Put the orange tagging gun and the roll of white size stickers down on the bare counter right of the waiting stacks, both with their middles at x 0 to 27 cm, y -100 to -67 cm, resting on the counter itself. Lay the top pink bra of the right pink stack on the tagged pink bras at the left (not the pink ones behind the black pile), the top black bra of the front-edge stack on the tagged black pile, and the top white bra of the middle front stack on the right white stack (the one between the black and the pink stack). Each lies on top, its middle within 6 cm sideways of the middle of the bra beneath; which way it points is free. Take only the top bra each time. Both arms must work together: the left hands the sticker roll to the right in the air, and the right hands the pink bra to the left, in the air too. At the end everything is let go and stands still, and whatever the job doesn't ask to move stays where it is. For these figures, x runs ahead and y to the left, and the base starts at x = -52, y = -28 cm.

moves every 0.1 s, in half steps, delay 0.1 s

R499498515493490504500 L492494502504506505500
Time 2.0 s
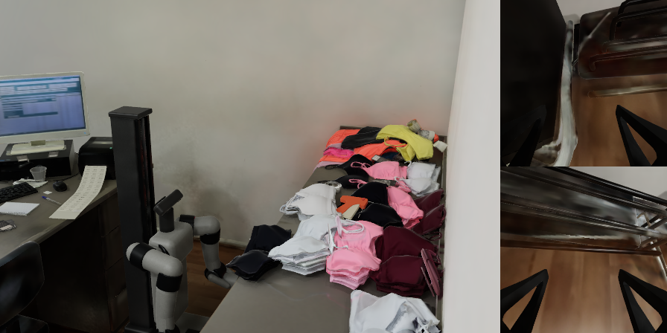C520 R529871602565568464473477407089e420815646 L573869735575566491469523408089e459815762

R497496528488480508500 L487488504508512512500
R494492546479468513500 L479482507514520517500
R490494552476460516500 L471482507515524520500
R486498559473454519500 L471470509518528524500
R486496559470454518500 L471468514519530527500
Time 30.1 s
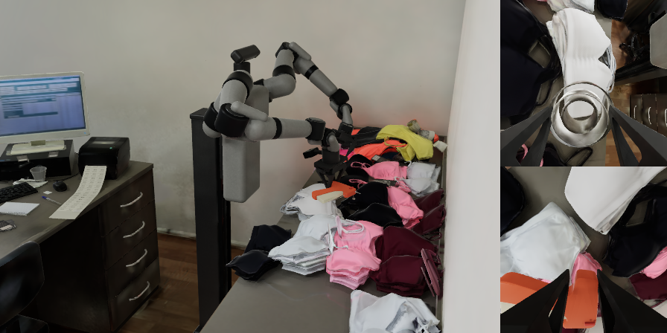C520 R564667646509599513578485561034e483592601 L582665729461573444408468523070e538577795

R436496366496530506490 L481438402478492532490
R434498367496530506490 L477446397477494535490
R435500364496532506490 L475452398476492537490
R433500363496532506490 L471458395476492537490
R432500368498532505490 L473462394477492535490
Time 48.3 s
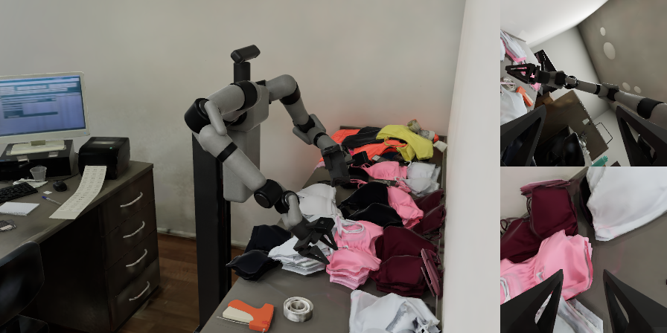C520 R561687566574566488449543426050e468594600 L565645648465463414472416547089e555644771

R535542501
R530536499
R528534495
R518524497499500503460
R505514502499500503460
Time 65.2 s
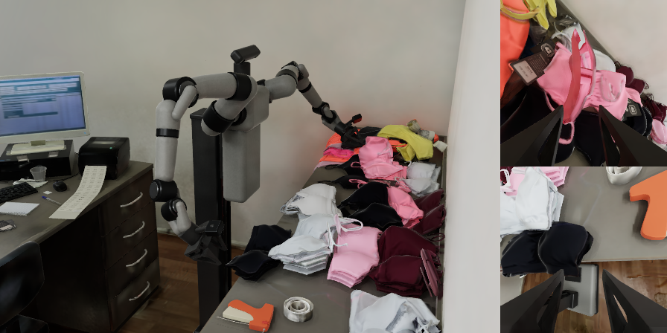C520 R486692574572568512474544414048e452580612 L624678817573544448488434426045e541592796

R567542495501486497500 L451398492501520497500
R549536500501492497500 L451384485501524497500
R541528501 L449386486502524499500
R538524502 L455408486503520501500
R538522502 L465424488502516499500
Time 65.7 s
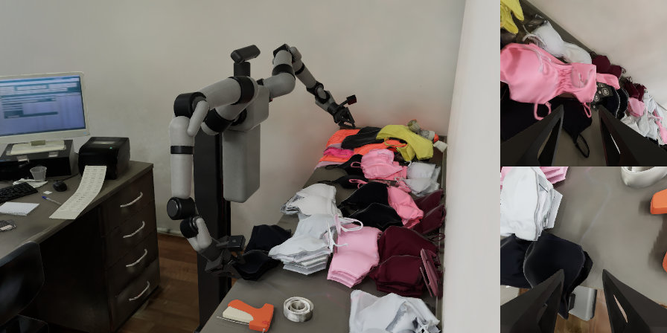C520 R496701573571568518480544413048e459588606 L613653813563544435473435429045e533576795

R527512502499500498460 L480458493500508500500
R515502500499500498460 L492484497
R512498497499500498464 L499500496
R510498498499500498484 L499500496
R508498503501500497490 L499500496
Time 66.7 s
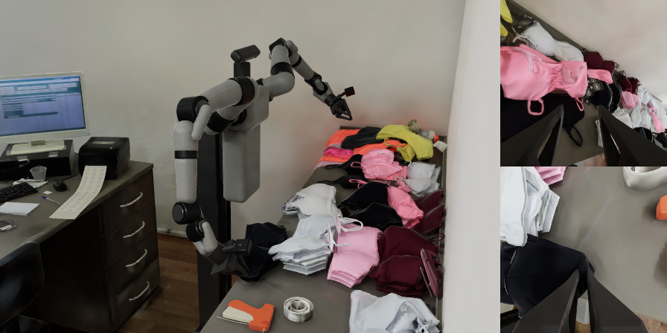C520 R499703573572567517480544412010e460590605 L610648812560544433470435430045e530571794

R504498500
R503498501
hold
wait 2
R501470508504500499490
R503440518507500495491
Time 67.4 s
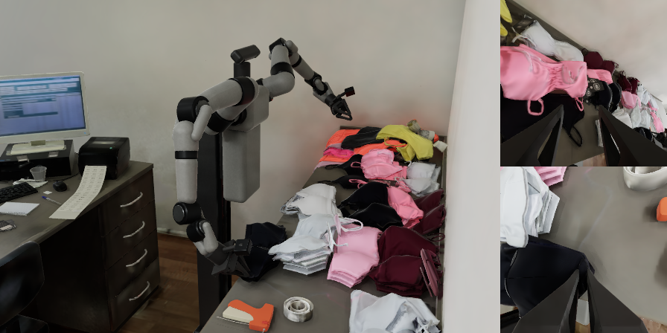C520 R501700574573566518480545413010e457586608 L610648812560544433470435430045e530571794

R506404532512498493491
R502388536512496493491
R502382542511494491491
R501382545513492490491
R503384546510484487491
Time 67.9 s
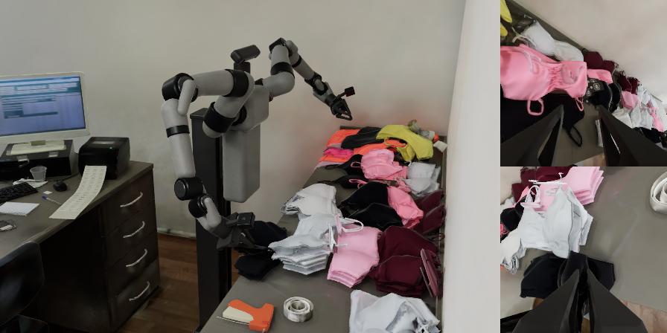C520 R504675585576558530488557419010e446574618 L610648812560544433470435430045e530571794

R507384545505478485491
R513388553505476485491
R515388554505476485491
R519394557502472488491
R522398560499468492491
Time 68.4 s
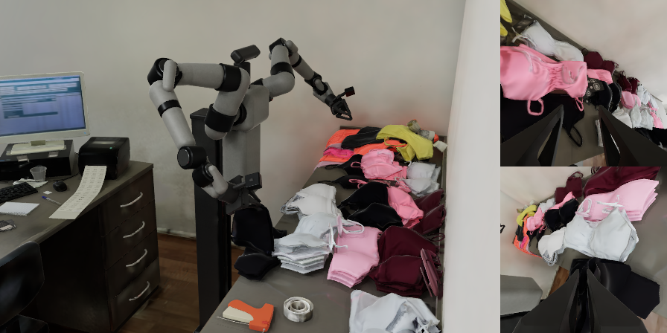C520 R509651597573548548511561422010e436568630 L610648812560544433470435430045e530571794

R530402563494462496491e480480536
R533406566489456500491e486482525
R535412570489454504491
R534416573491456504491
R538410573489456504491
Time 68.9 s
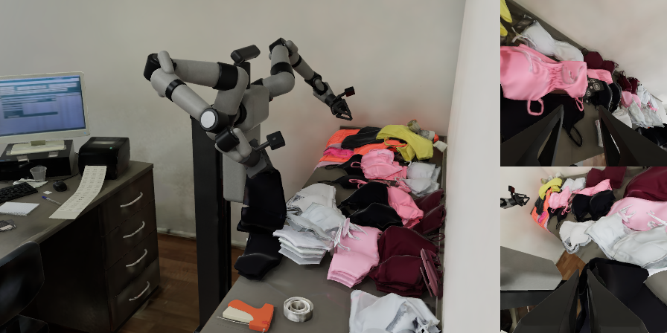C520 R518629612552554566537555425010e433565634 L610648812560544433470435430045e530571794

R541408574490456506491
R540408572489460511491
R534412564488466513491
R535414561486468514491
R538416562486468514491
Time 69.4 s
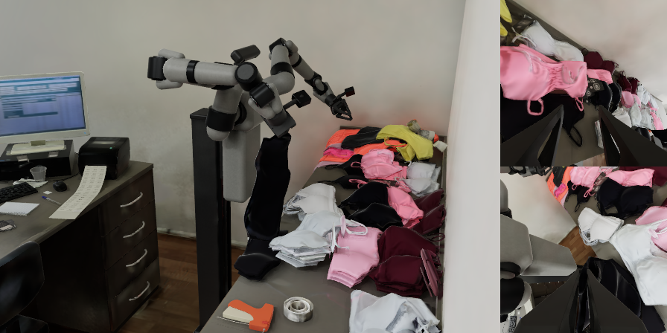C520 R529605629524564573555553435010e439564627 L610648812560544433470435430045e530571794

R546426572489472511491
R554434580491476506491
R565450592499484496491
R575456601504490488491
R580468603503494486491
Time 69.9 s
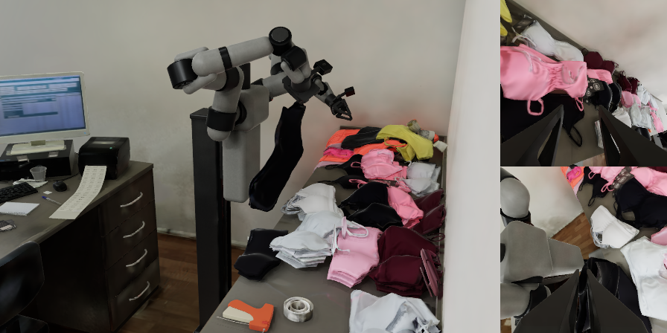C520 R546590653511567573566550444010e461565613 L610648812560544433470435430045e530571794

R583472605502494484491
R582480607502494484491
R581486605503496486491
R583492609498498486491e605494514
R583494611496500484491e605490525
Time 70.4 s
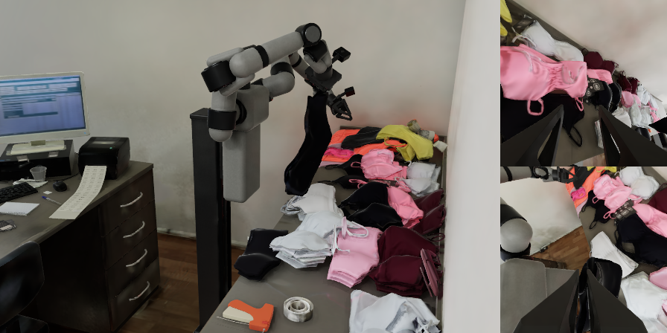C520 R564587677516565574572543446010e483565612 L610648812560544433470435430045e530571794

R582502612497498486491
R583508609496500489491
R583508609495502487491
R582508612495500487491
R582510612495500487491
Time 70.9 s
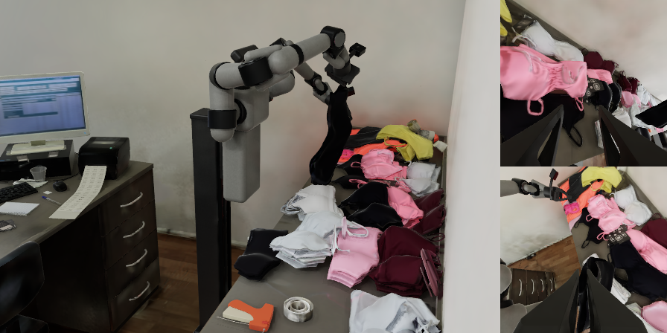C520 R585589704523565572577534445010e508564623 L610648812560544433470435430045e530571794

R583514611495502487491
R581516610495502487491
R583514609494502485491e585520593
R585516608494502485491e579524604
R583518611496500489491
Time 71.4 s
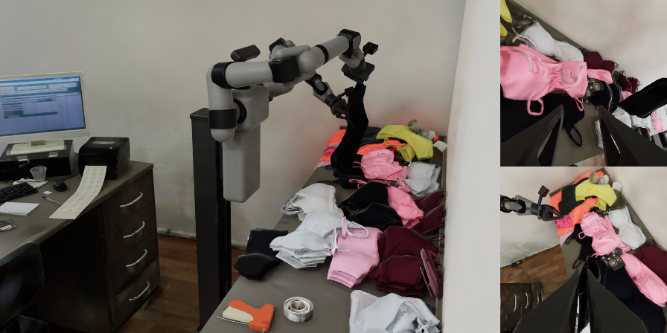C520 R605592732531565570579523443010e527566643 L610648812560544433470435430045e530571794

R574546561493512492491
R559562517493520494491
R534570445492530501491
R523568392495534509491
R513552361496534512491
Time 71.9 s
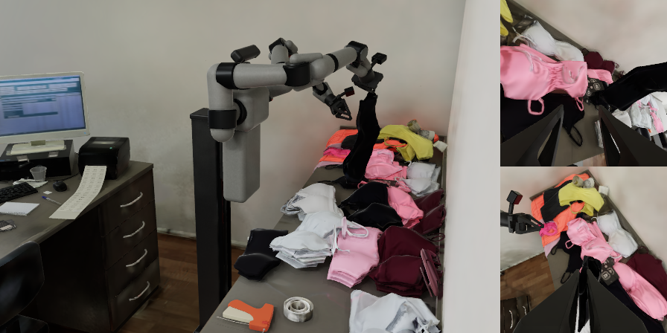C520 R616608731542569559568520429010e534572650 L610648813560544433471435430045e529571794

R515542354497536514491
R509544361500534515491
R505550367503532512491e458490437
R505560367506530510491e452492439
R505558367506530509491
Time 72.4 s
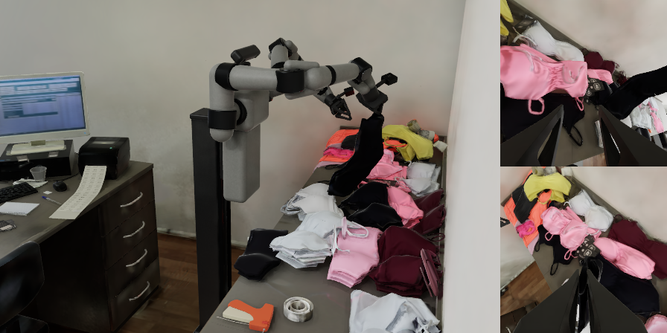C520 R617621703546574549546527416010e528574635 L610648813560544433471435430045e529571794

R506558379509530507491
R501574383509528507491
R498596387507526508491e469524454
R500598392506524504491e471524460
R501596405507522502491
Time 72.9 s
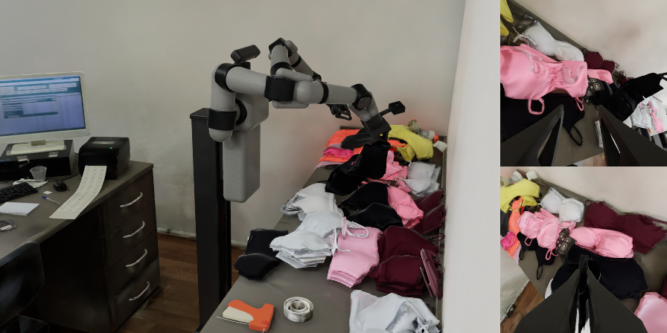C520 R617641676553573544524537410010e520580623 L610648813560544433471435430045e529571794

R502598409506522500491
R499606416507520502491
R497610422505518502491
R500596429504518500491
R501584437504516499491
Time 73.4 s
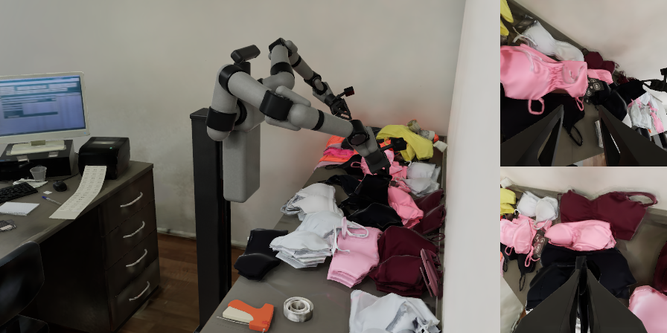C520 R617663662558571541512542410009e519590617 L610648813560544433471435430045e529571794

R499576449502514499492
R497578454502512499492
R495580459502512499492
R495582461502512499492
R494580470502510499492
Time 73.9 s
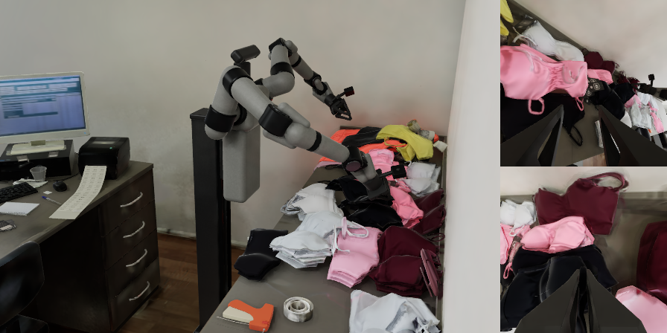C520 R618681652563569536502545411009e519600615 L610648813560544433471435430045e529571794

R496574474502508499492
R495544483
R495518487
R499500492
R498500490
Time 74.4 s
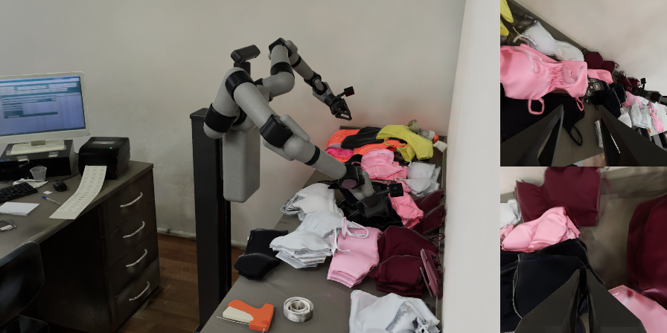C520 R617691650564569535498546411009e519607615 L610648813560544433471435430045e529571794

R499498492
R499498492
R501498491
R500498494
R500498494
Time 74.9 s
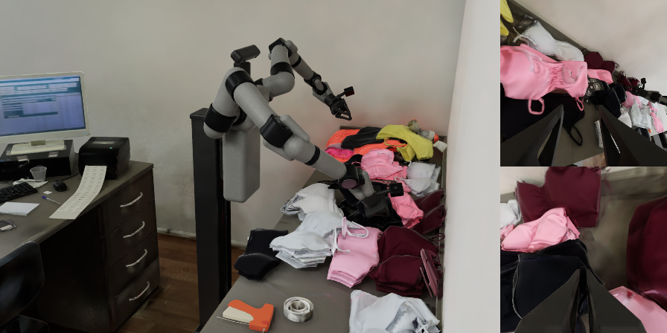C520 R617691650564568535499546411009e519607615 L610648813560544433471435430045e529571794

R500498496
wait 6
R499500498500500500532
R498500501500500500532
R498498501500500500526
R500498500500500500507
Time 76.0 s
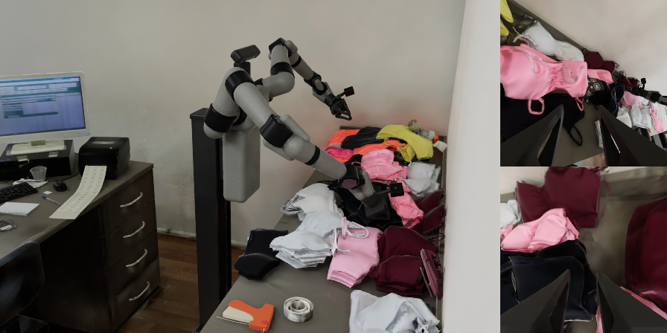C520 R617691650564568534499546411038e519606615 L610648813560544433471435430045e529571794

hold
hold
hold
R486478493
R471458486
R457444483
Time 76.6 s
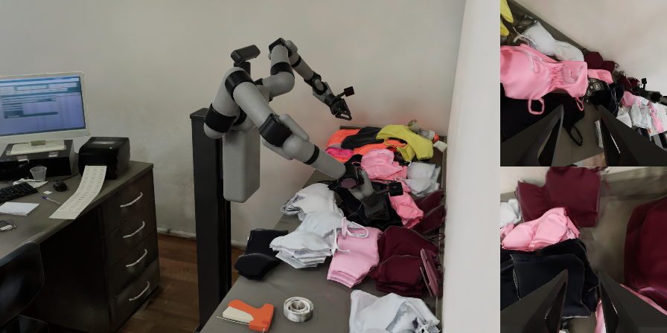C520 R614686649564568535501546411039e515602613 L610648813560544433471435430045e529571794

R452444482
R432450492498502507500
R417452503498502512500
R400452514499502513500
R387454519499500513500
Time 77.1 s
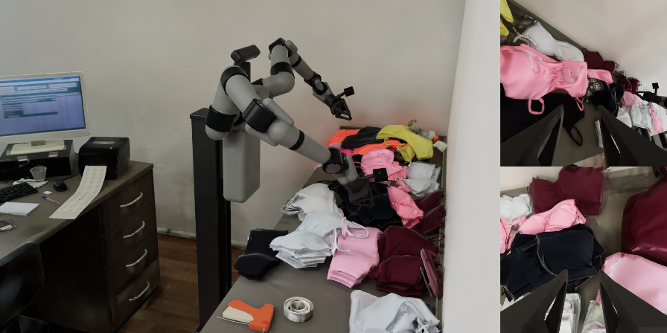C520 R594675651560572535498545411039e501590608 L610648813560544433471435430045e529571794

R379466520498500516500
R379476520498500516500
R378496525498500516500
R377510525498500516500
R386522522497500514500
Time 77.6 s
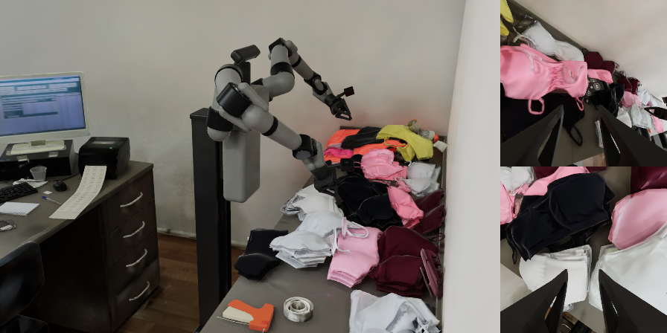C520 R566673657549579535494544410039e487581607 L610648813560544433471435430045e529571794

R398522519497500510500
R418520515498502507500e469482508
R432516514498502507500e478482509
R473502507
R496492506
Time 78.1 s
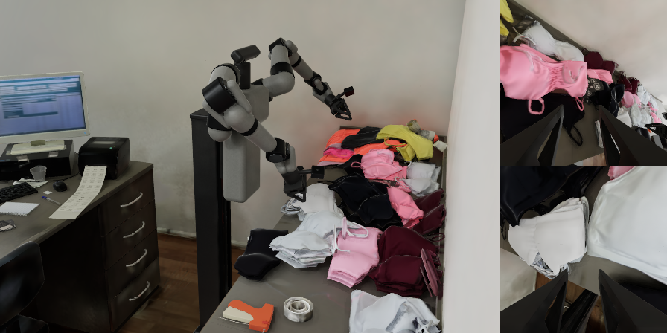C520 R546679661543583535491542410039e478579608 L610648813560544433471435430045e529571794

R502496499
R502496499
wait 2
L492508475501502502500
L487518451500506504500
L478534423498510507500
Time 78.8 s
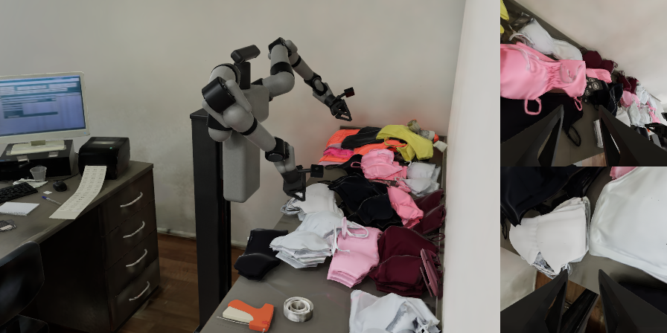C520 R546679661544583534491542410039e478578608 L609650807558544431470433432045e528571794

L473538412500512506500
L468542397499514509500
L467542390499516509500
L466546389502516510500
L466546389502514510500
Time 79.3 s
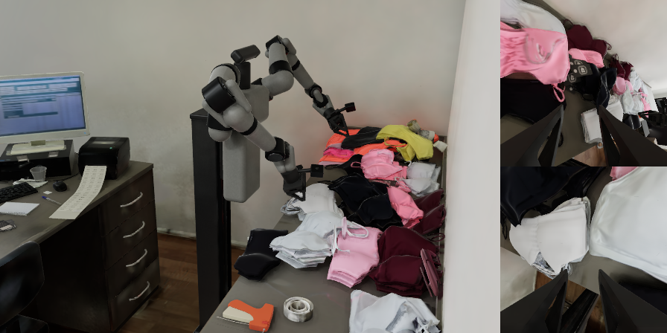C520 R546679661544583534491542410039e478578608 L601661781545547424467430437045e526569794

L468546388499514509505
L468548388499516509505
L468548388497516510500
L470546391497514510500
L475538415498510507500
